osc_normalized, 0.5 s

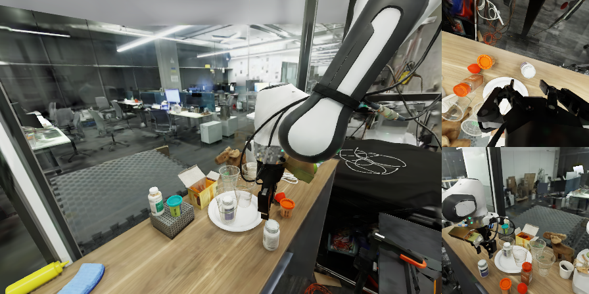R 468 41 125, -1 -1 -100, -27 96 -1, 65. Camera 286 427 488, 64 -68 -37, -74 -67 -4

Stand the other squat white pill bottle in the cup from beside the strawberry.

[-0.020, 0.011, -0.033, 0.000, 0.000, 0.000, -0.57]
